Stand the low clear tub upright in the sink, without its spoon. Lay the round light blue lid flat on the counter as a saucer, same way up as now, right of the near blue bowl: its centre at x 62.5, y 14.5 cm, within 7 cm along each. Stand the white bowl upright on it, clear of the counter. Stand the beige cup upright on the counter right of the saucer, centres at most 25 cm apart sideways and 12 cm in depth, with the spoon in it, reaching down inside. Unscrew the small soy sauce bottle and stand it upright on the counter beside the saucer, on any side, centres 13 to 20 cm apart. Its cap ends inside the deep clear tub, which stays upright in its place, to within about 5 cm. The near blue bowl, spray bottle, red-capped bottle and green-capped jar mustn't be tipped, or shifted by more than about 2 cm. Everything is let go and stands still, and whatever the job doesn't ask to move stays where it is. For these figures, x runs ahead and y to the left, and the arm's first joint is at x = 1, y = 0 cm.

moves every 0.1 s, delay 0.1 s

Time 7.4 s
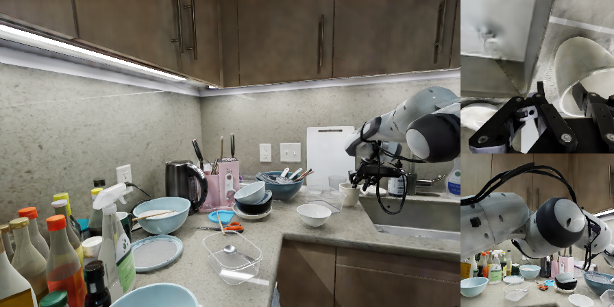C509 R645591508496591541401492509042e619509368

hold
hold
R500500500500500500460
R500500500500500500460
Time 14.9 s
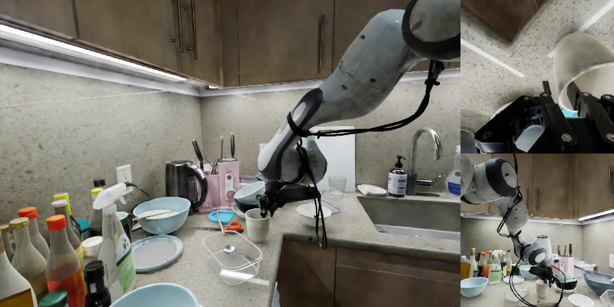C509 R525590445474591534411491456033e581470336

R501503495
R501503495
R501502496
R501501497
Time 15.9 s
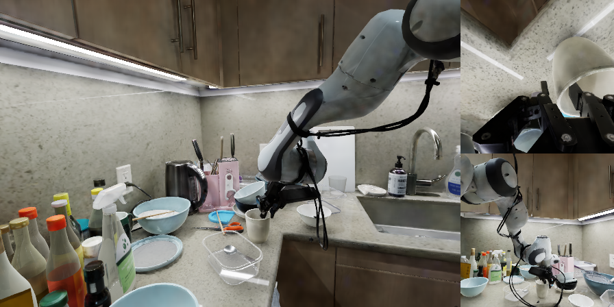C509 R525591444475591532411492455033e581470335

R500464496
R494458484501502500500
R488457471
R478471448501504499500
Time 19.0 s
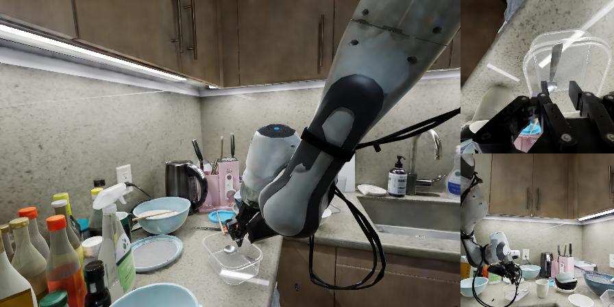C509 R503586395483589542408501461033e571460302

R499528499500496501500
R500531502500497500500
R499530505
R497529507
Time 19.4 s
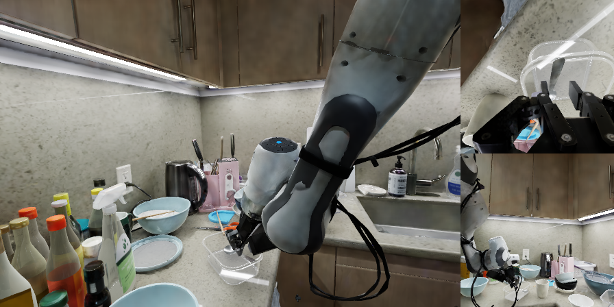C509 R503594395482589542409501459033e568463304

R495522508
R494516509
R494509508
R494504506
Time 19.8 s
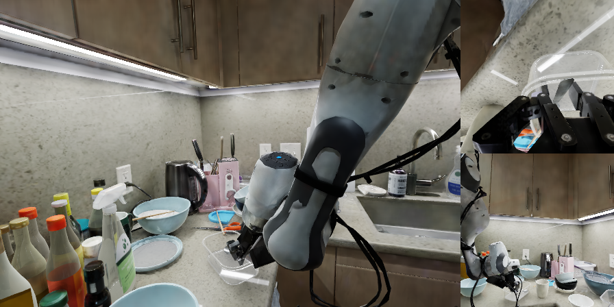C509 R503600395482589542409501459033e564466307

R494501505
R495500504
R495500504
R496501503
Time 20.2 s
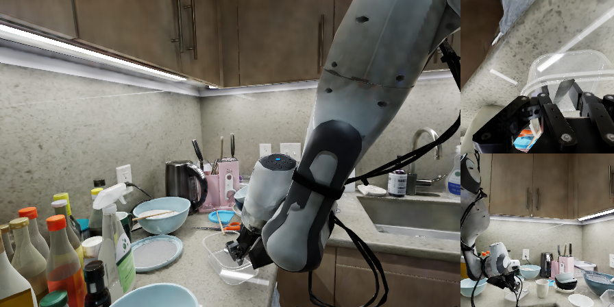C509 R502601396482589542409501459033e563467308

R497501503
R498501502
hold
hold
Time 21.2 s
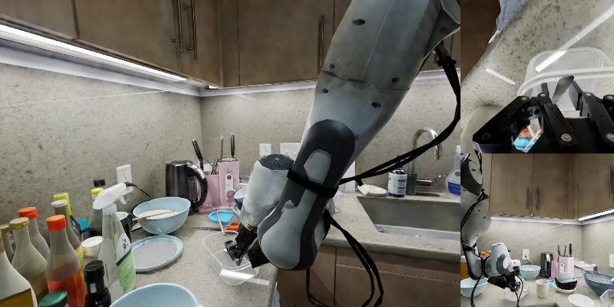C509 R501601397481589541409500458031e563468309

R501500500500500500472
R501500500500500500482
R501500500500500500488
R501500500500500500488
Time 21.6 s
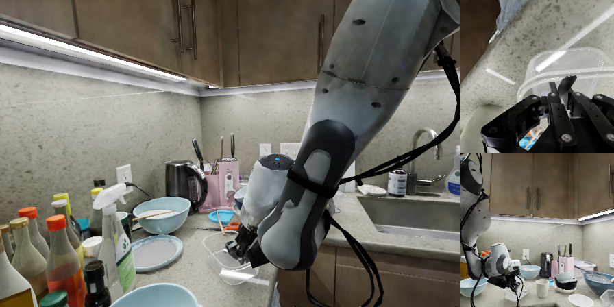C509 R501601397481589541409500458012e563468309

R501500500500500500488
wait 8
R500495499
R500491499
R501478500499500500490
R501465501498500499490
R505445504493500497490
R508431505488500495490
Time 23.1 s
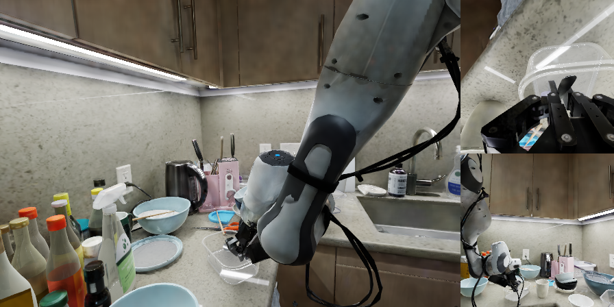C509 R502598398481589541409500458012e566466309

R513418510481499492490
R519411515476499490490
R525415523472496488490
R527422530470494486490
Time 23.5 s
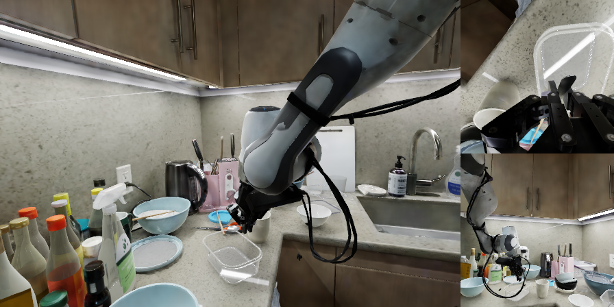C509 R506577402489596525409501458012e578458310

R531441540469488484490
R530460547470485482490
R519482541478487486490
R515496544480487485490
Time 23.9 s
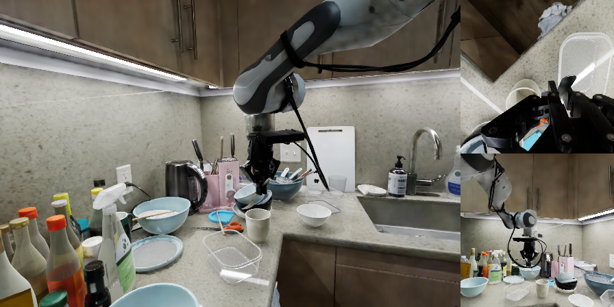C509 R518556412502600496415500448012e581460318

R512500542482486485490
R509499534485488488490
R505495533489491491490
R502489529492493493490
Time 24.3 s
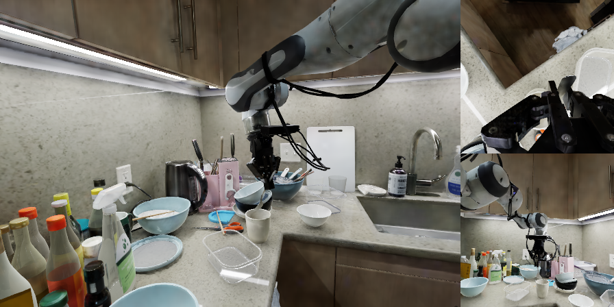C509 R525557422516596479422499437012e573474333

R499489518495495494490
R497492512498497495490
R495495506499499496490
R495495502500500497490
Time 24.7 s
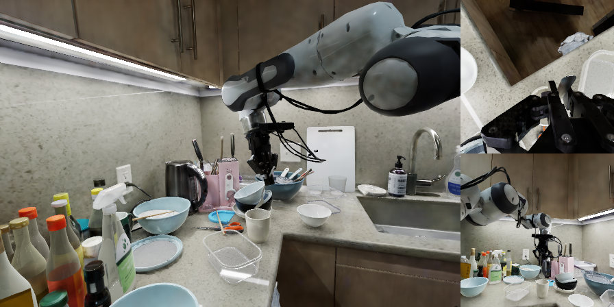C509 R526555428521594475426498433012e571485342

R496495500
R498494500
R499494500
R499495501
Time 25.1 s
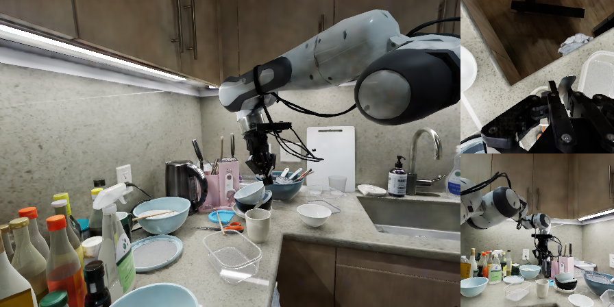C509 R525555428522594474427499432012e570488344

R499497501
hold
hold
hold
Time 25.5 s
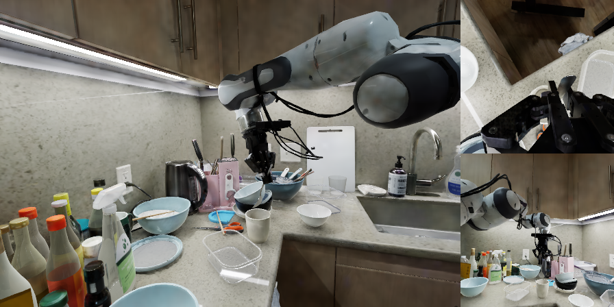C509 R525554428523594475426500433012e570489344

hold
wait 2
R501506500
R502513500
R502531500
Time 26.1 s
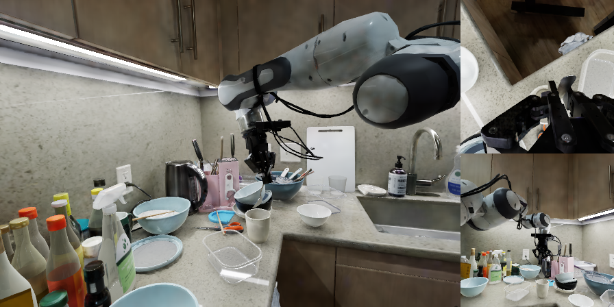C509 R525554428523594474426500433012e570489344

R502547500
R500559500
R499563498
R499555497
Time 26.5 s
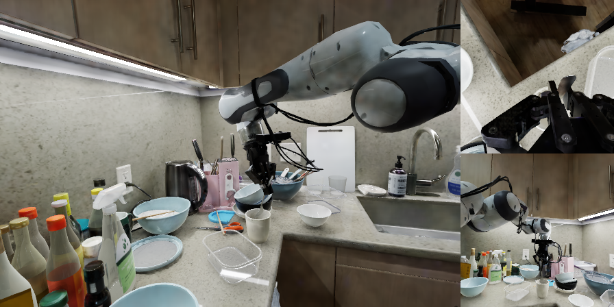C509 R525566429523594474425500434012e569491344

R499546497
R499531497
R499520497
R498510497
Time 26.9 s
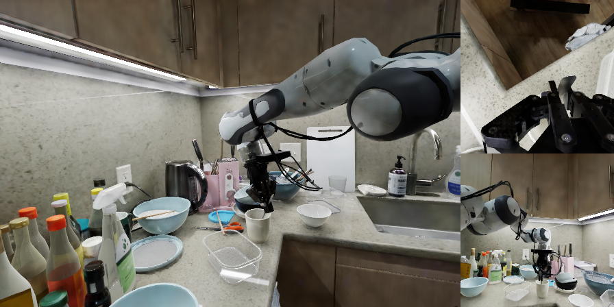C509 R526580428524593474425501434012e568493345

R498504497
R497502498
R498502497
R498502497
R498502497
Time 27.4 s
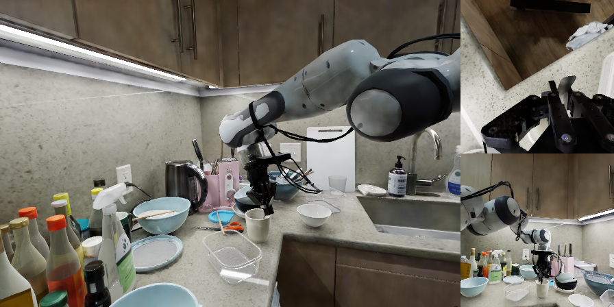C509 R526581429524593474425501434012e567494345

R499501496
R501500495
R502499495
R503499497
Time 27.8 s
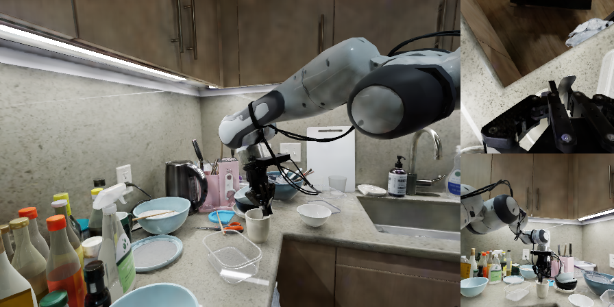C509 R525582428523594475426501433012e567492344

R502500498
hold
hold
hold
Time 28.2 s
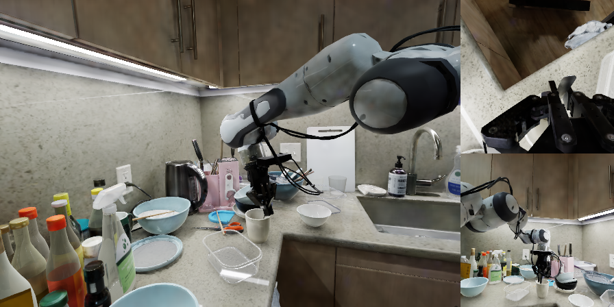C509 R525581427523594475425500434012e567491343

hold
hold
hold
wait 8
R500500502500500500523
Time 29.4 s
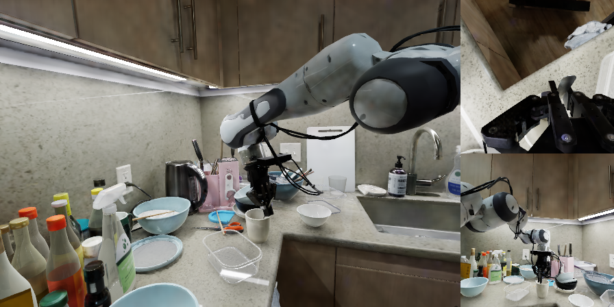C509 R525582427523594475426500433012e567491343

R500500502500500500523
R500500502500500500523
R500501502500500500513
hold
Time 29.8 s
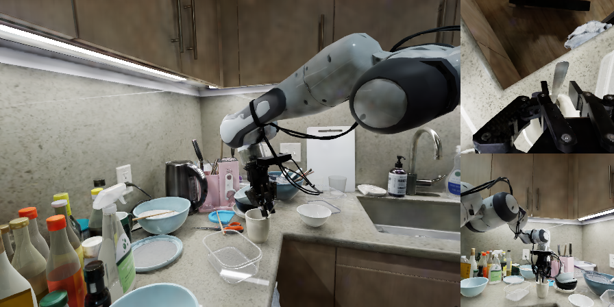C509 R525581428523594475426500433034e567491343

R501502501
hold
hold
hold
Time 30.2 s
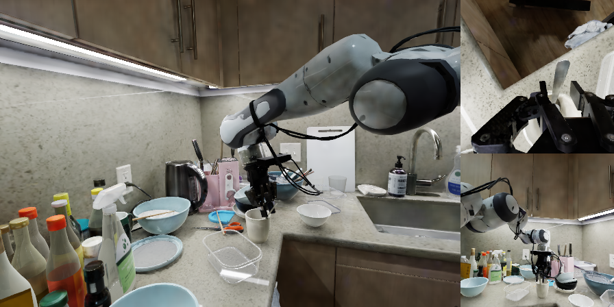C509 R525582428523594475426500433036e567491343

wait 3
R499494500
R498489500
R495478499
R492468497
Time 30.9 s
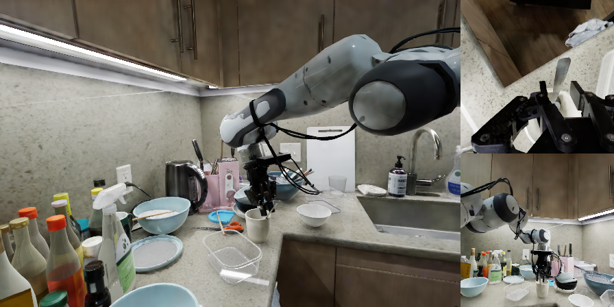C509 R525581429522594476426500433036e567491344

R481467486500501499500
R470469476501502499500
R453484460505505500500
R440496447508507500500
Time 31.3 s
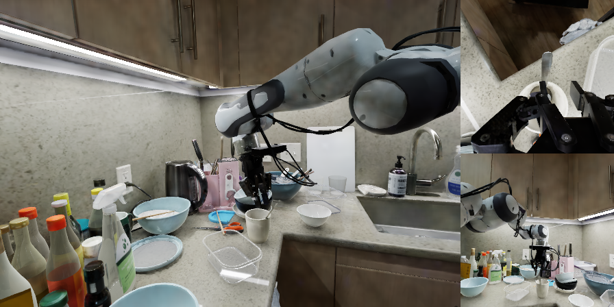C509 R519573427521595477426500432036e567491342

R430509440514510502500
R428519436518512503500
R434524436519513503500
R442525439519513502500
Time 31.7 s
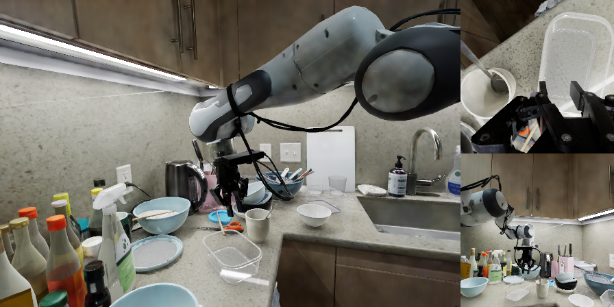C509 R494576413516598489421506438036e560486332

R459525450516511502500
R472525461514509502500
R491526477509507501500
R505527488506506500500
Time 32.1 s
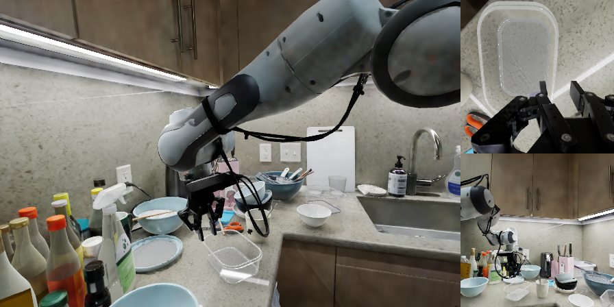C509 R476585398512599503416512446036e555483321

R513529496504504499500
R515532500503503499500
R513532500502503499500
R511532499502503499500
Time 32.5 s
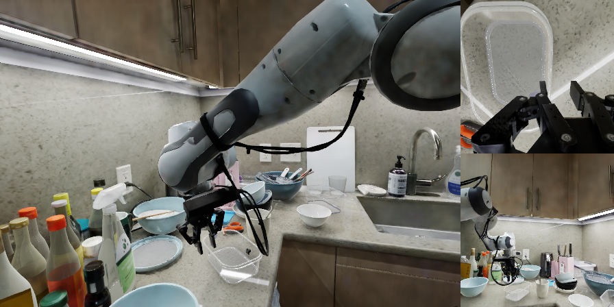C509 R477594397512599506415513449036e553485319

R509525498
R507518497
R506510496
R505504496
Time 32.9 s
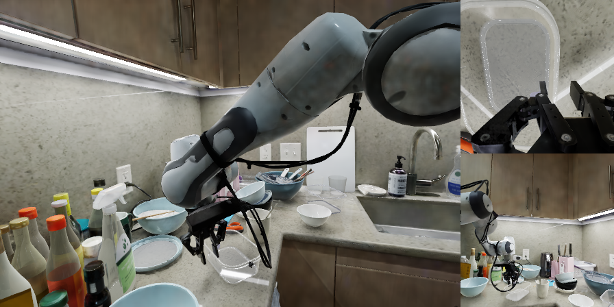C509 R478601398513599507415514449036e552487320

R505501496
R505501495
R505501495
R505501495
R505500495
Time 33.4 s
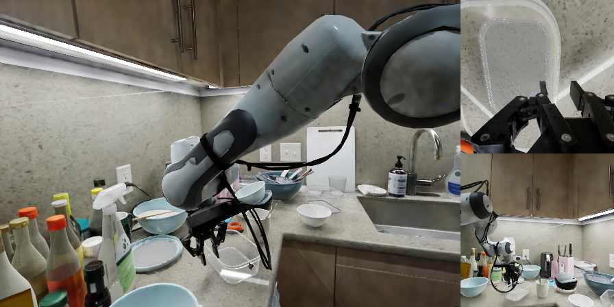C509 R478601398513599507415514450036e552488320

R504499495
R503497495
R502496495
R501496496
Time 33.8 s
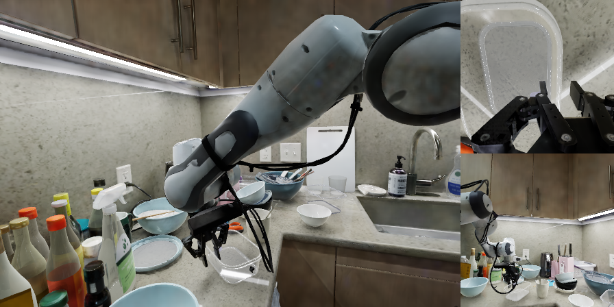C509 R479602398512599507414514451036e552487320

R500497498
hold
hold
R500502502
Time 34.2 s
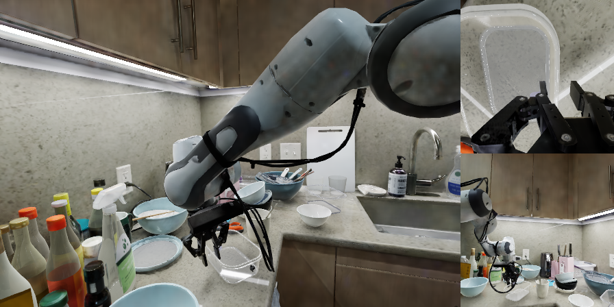C509 R479601396512599507414514451036e553485319

R500502502
R500502502
R500502502
R499502502
R499502502
R499501501
R499501501
R499501501
R499501501
R499501501
R499501501
R499500502
R499500502
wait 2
R499500501500500500465
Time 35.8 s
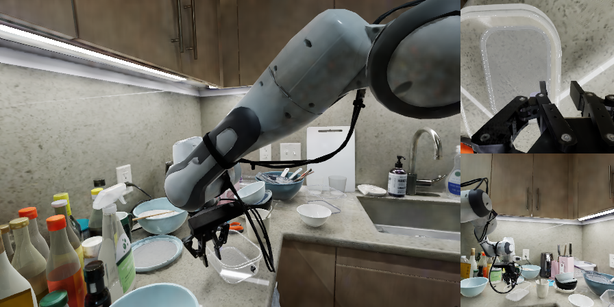C509 R480601397512599507414514451036e553486319

R499500501500500500465
R499500501500500500469
R499500501500500500479
R500500501500500500489
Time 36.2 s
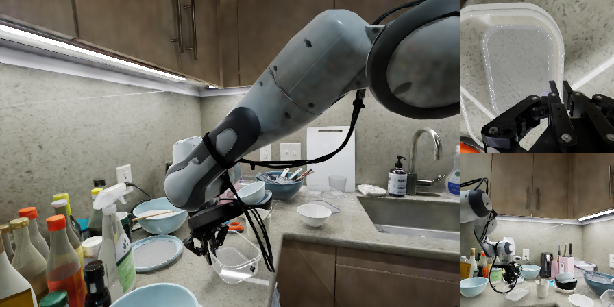C509 R479601397512599507414514451009e553486319

R500500501500500500494
R500500501500500500494
R500500500500500500494
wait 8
R500495500
R500490500
R505481496
R510471491
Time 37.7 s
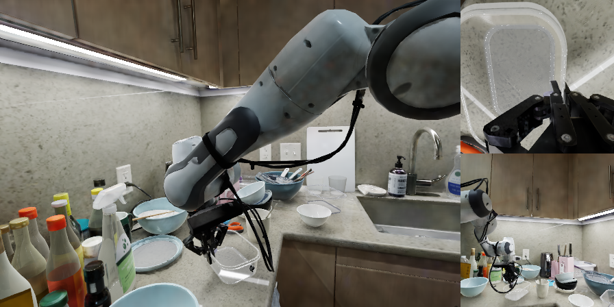C509 R479601397512599507414514451007e553485319

R526467476
R541465460499502499494
R560471441498503499494
R571478428498503500494
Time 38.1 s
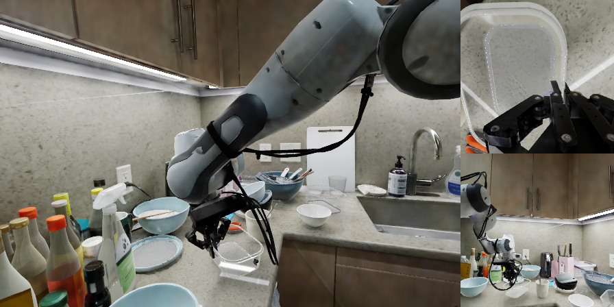C509 R483595395513599508414515452007e556480317

R581483428498503501494
R587486431498503501494
R593486452498504502494
R595485470498505502494
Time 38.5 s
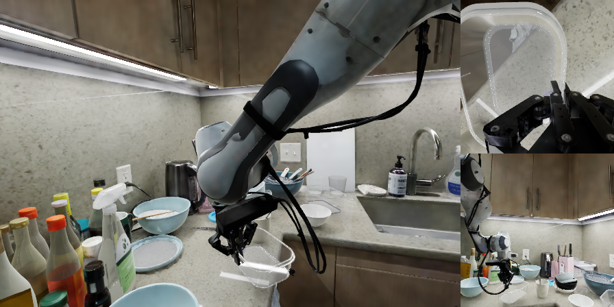C509 R502592381515599508412517455007e567465309

R596484493499506503494
R595484509499507503494
R591486520499508504494
R588487525498508504494
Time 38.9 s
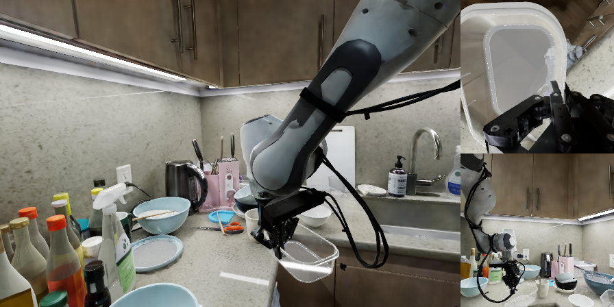C509 R528589385516598507409518463007e581455308

R585489529498508504494
R582490531498509503494
R579491532499509503494
R577492533499509503494
